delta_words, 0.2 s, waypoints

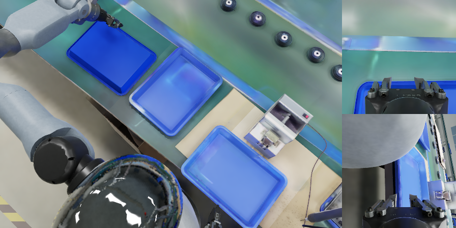R 157 1044 -24, 27 45 85, 35 -87 35, 26. L -229 1025 732, 31 87 38, 78 -1 -63, 50. Camera 1093, 0 95 30, 100 0 0

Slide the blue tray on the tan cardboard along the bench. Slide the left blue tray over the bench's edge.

R left 4 down 2 away 4 tipnear 1 ccw 1 tipright 1 close 1 L left 4 down 3 away 3 tipnear 1 ccw 1 tipleft 1 close 1
